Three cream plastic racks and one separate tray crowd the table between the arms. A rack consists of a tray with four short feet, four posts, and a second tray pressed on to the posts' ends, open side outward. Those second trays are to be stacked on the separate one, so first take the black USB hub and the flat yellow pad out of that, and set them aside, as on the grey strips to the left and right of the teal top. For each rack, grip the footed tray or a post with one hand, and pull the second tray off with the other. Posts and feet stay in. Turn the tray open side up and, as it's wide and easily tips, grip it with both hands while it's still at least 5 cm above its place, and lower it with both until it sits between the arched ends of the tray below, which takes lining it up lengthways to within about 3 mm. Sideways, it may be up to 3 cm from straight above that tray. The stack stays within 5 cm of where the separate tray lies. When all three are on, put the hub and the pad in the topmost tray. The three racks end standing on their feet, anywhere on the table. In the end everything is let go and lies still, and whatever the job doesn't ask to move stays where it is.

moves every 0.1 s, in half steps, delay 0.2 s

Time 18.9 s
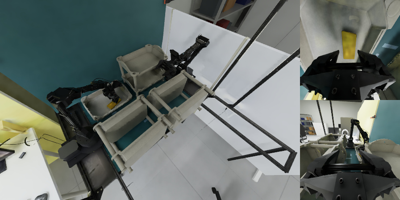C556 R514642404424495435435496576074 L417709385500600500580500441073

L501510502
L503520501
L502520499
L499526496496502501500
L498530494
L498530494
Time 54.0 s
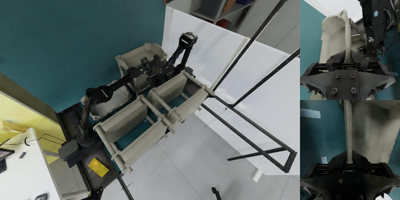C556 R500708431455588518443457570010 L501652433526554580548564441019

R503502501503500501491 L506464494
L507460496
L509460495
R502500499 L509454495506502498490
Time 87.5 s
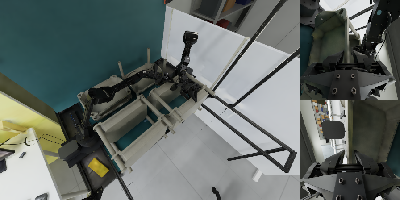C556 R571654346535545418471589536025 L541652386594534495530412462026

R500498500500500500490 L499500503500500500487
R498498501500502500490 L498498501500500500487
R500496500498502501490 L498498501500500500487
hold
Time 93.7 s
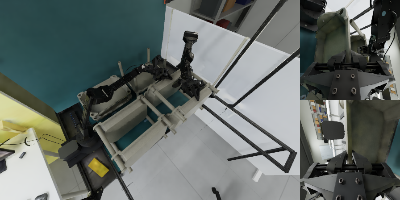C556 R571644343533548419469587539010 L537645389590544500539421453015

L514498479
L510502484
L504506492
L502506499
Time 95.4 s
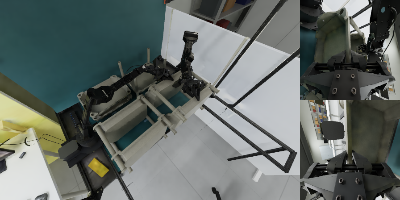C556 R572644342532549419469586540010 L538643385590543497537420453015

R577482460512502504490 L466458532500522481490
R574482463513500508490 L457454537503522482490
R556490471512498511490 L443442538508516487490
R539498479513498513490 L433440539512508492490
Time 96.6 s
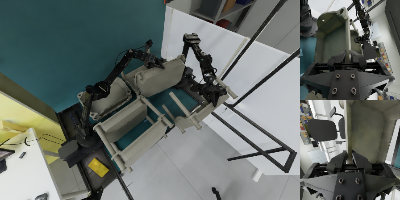C556 R592642331525566430466574558011 L520621390591536481518421441015

R502518487509500508490 L446408476516488505490
R503512489506498506490 L458428482513490502490
R499510490507500508490 L462430473516490503490
R496512489508500510490 L464432461515488506490
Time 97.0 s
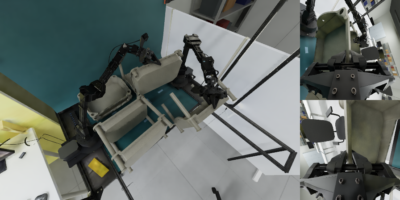C556 R592645330522571433464570562011 L514611387591540487524426437015

R494516487508500512490 L460426450517486507490
R497512490505500509490 L471444463513490506490
R494508489506500511490 L467454463515488508490
R494512489508500512490 L460460461516486511490
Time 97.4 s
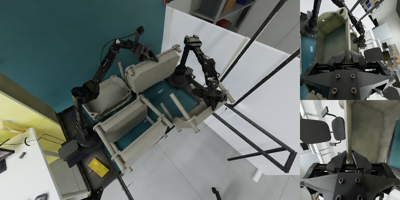C556 R591648329518575437461565566011 L509601380590544496531432433015

R495510491508500510490 L459458465515486508490
R494508494508500512490 L454466462518486511490
R492506494509500516490 L448480464521484514490
R492506496510502518490 L434494471525484519490
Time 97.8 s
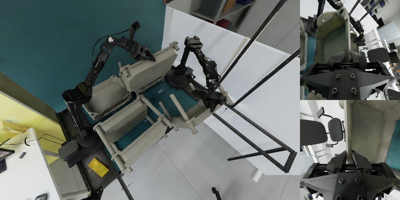C556 R590651327514579441458559569011 L504594372587549505538440429015

R494504500510502518490 L425502478528484520490
R495500504508502518490 L422520492528484522490
R494500506508502518490 L420530501528486522490
R495498510506502519490 L423540508526486523490
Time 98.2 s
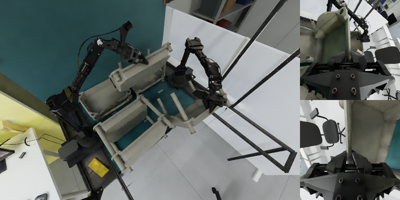C556 R588652327506584447455550574011 L493592364581556518548455425015

R495500510506502519490 L426546512526488521490
R497498511506502519490 L430552517524488522490
R498500513506502517490 L430552519524490522490
R495500516506502517490 L433554520524490522490
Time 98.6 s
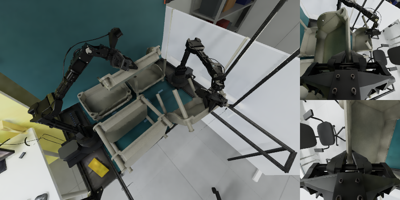C556 R587653330496587452451540578011 L478598362572562532557474422015

R492502515506500517490 L433558522522490522490
R491504518508500518490 L434560524521490520490
R489506518508500518490 L435562526520490521490
R489510518508500518490 L435564526520490521490
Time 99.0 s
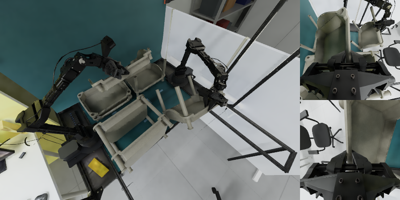C556 R587654332489589455449534579011 L468605362565564541561488422015

R487514519510498518490 L433564528520490521490
R483522520513498519490 L434566530520490521490
R482530523514496518490 L436568529520490523490
R480536523517494520490 L438570529520490523490
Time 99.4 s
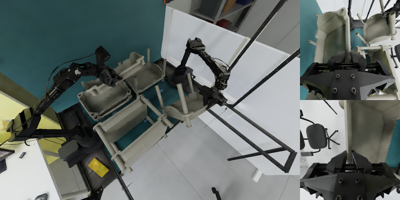C556 R585655335481590460447525581011 L456615361558565550563503423015

R476540525519494519490 L440570528518492523490
R473546526521492518490 L440570528518492522490
R471550526523492518490 L440574530518490522490
R467556528525492517490 L444576529516492524490
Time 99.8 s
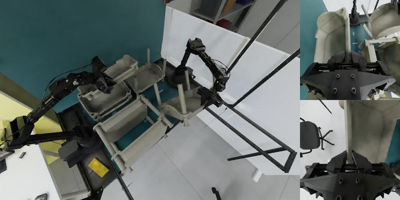C556 R583659339476591466443515581011 L447623362551564557564515425015

R463560529527494518490 L446576528516492524490
R459568530529496518490 L449578529516494524490
R456572531531498517490 L451580529516494524490
R456576531532498515490 L455582530514496525490
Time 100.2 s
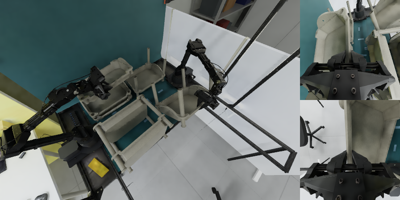C556 R579668343470593477438500579011 L438634363545562564564527429015

R457576531532498515490 L457582529513496525490
R457576529532500515490 L459584530513496525490
R459578528533502517490 L461584530513496525490
R459576524533502517490 L463588529510498524490
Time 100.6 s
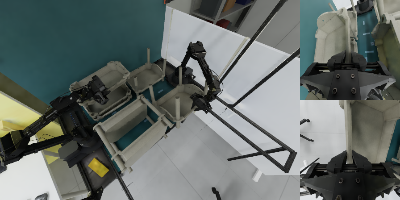C556 R574680347465593493438483576011 L431646364538561570562539432015

R458574520530502515490 L467586528508500525490
R468548512521500512490 L476560525506500519490
R475542506514502510490 L483544520503500516490
R480540504509500510490 L487536519502500514490
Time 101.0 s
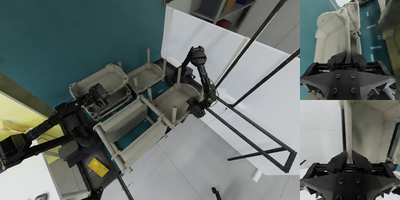C556 R569693349459591509440466572011 L426659366533560573558548434015

R482542502509500508490 L487534519501498515490
R484524501504502507490 L487528517500498513490
R484522503502502506490 L490522516499498511490
R486518502500502506490 L490518516499498509490
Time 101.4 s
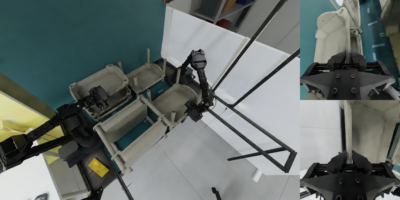C556 R568700350457589514440461570011 L425662367532559574556552435015

R489522506 L494516515499498509490
R490522508 L492516515499498509490
R490522509 L492518513499498509490
R490522509 L495512510498498507490
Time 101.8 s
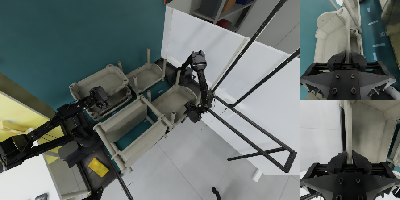C556 R567703349456589514441460570011 L424663367532559574555552435015

R490522509 L496508506
R490520509 L499504503
R491514511
R489508512
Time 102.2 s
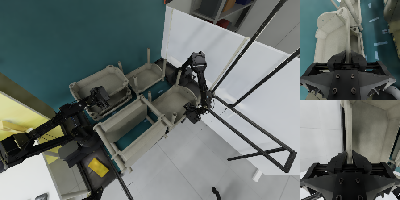C556 R567706349456589514441460570010 L423665369529561574554553435015

R490506509
R490504509
R491504511
R490504509
R492502507
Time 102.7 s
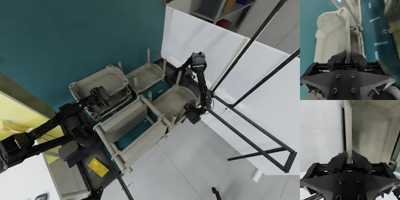C556 R567707349456589514441460570010 L423665369529561574554554435015

R493500504
R494500502
R497500503
hold
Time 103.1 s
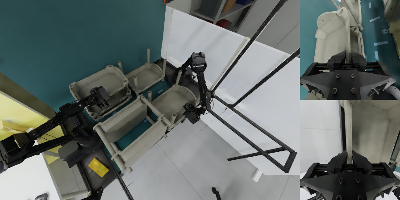C556 R566707350455588514442459570010 L423665369529561574554553435015

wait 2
R501500502502500499527
R501500502502500499527
R511476496500500500521
R527452491
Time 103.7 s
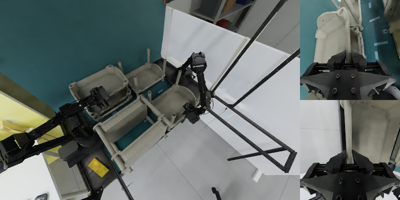C556 R566707350455588515442458570024 L423665369529561574554553435015

R527426485499492496500
R525408481498484492500
R520404483497482490500 L501498502
R499408490497482490500
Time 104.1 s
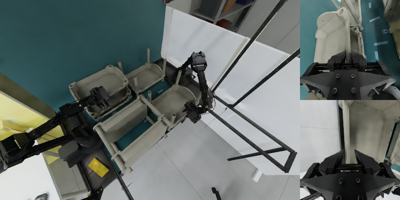C556 R567699350455587517440456567036 L423665369529561574554553435015

R480412498499478490500 L500496500
R465414501499478490500 L500496500
R468432500497486490500 L502496499
R463438504498488492500
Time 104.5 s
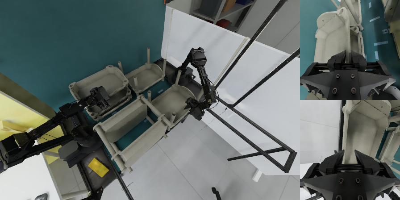C556 R566688351457589515431457558036 L423665369529561574554553435015

R458438505498484492500
R449430511498480492500
R458446507498486492500
R458450512498488494500
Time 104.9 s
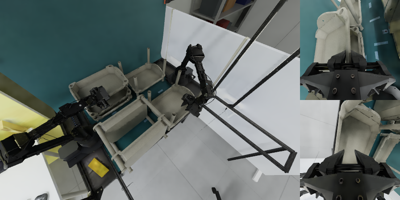C556 R558679352459590513424459550036 L423665369529561574554553435015

R452452516500484494500
R445446518500482494500
R438446522500484494500 L500498500
R438448522500484494500
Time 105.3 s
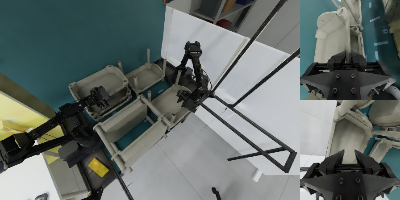C556 R549671355461592511418461541036 L423665369528561574554553435015

R440450522498484494505
R440452522498484494505 L502498499501500502490
R440450522498484494500
R437450521498484494500
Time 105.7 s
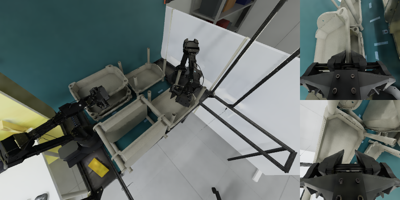C556 R538664360464593510413462531040 L423665369528561574554553435015

R437450521496482495500
R436450523497482497500
R436452523495484497500
R436452523495484497500
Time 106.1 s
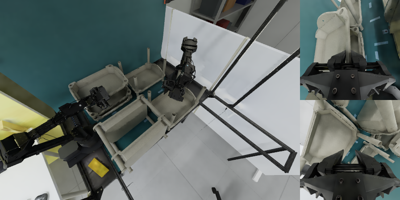C556 R525657367466594509408465519041 L423665369528561574554554435015

R437454525495482497505
R435456526495482497505
R435458528495484497500
R435458528495484497500
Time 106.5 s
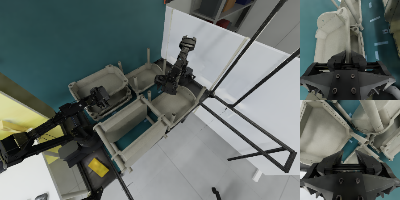C556 R514652372468594507406467511044 L423665369528561574554554435015

R435460528496484499500
R433460528494482500500
R434464530496482499500
R432466531496482499500
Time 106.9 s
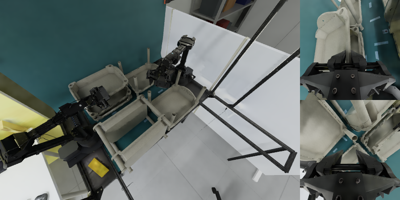C556 R503647379469595505405469501045 L423665369528561574554554435015

R432470531496482499500
R432476529496482499500
R430478531496482499505
R430480531496482499505
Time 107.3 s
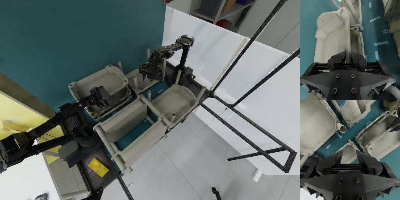C556 R490642387470595501405470489045 L423665369528561574554554435015

R430482531496482499500
R431482533496482499500
R431484533496480499500
R431484533496480501500
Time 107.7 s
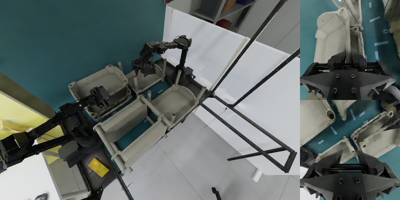C556 R479639394471596499406472480050 L423665369528561574554554435015

R432486535494480502500
R432488535494480502500
R432490537494480502500
R432492537494478502500
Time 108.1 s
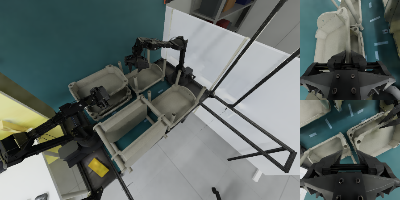C556 R468638402472596495409472469050 L423665369528561574554554435015

R432494537494476502500
R432496537494476502500
R432502537494476502500
R435506538492476502500
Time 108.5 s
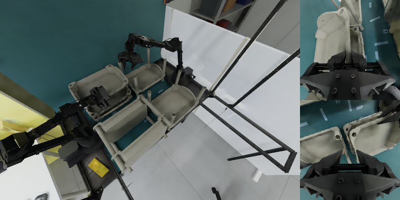C556 R456638410473596491414472458050 L423665369528561574554554435015

R435514534492474502500
R434522530492472502500
R442534517494472502500
R453540505494476502500
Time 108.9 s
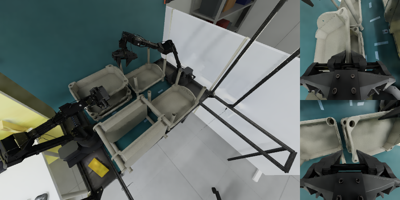C556 R444641418476596486421472446050 L423665369528561574554554435015

R469526495495484504500
R479522488495490504500
R486520483495494504500
R490526482495496504500
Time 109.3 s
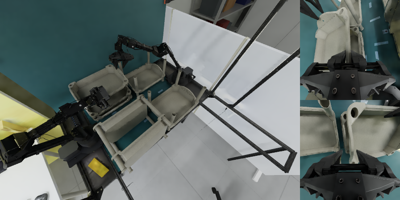C556 R437648421478596482427472438050 L423665369528561574554554435015

R492520484497496503500
R497506484495496504500
R499496484496496506500
R499498484496496506500
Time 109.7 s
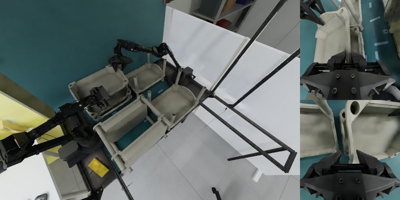C556 R435655421479596482427473438050 L423665369528561574554554435015

R498494482496496506500
R500492481496496506500
R502488480496496506500
R503484484497496505482
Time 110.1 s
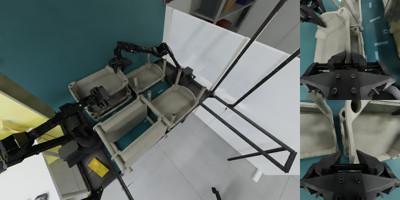C556 R434658421479596482427472438050 L423665369528561574554554435015

R503478484496496506482
R505474482496496506489
R503476484496496506500
R503476484496496506500
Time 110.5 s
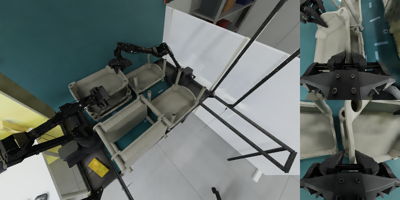C556 R434659420479596482427473438033 L423665369528561574554554435015

R504478486497496505500
R501486491
R500492494499498503468
R499494498499500503468
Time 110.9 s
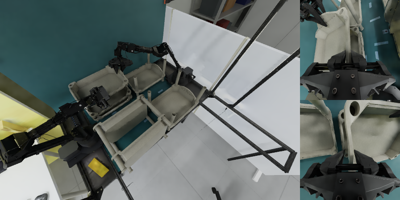C556 R435657419478596481428471437032 L423665369528561574554554435015

R498494501499500503482
R499494503498500501492
R499494503498500501492
R498496501498500501492
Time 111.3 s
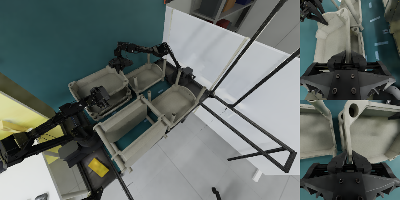C556 R435657418478596481428471437009 L423664369528561574554554435015

R498496501
R498496501
R498496501
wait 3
L497504499
L497504499
hold
L499504498
L499504498
L497504499
L497504499
R496516501497500503492 L497514499497500503490
R494532500496500506492 L496522495494498506490
R500540500496500506492 L499534496494500506490
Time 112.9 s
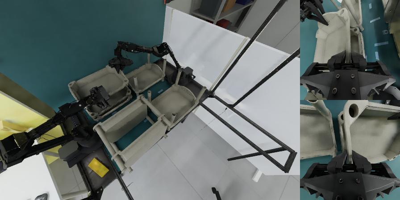C556 R435657418478595479429470437009 L423664369528561574554554435015

R506538498 L504536499
R511530501 L506534500
R511524503 L507528502
R516516503 L510524505
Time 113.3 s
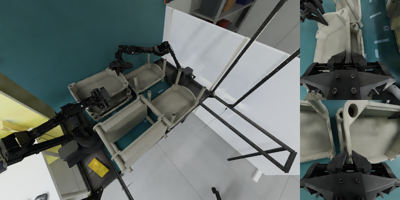C556 R433664418475594477430466437009 L422669368525564573553554434015

R517512507 L513520506
R515508499505500496492 L511522503504502494490
R510504497508500491492 L506524498508502491490
R506510494508500493492 L503530495506502492490
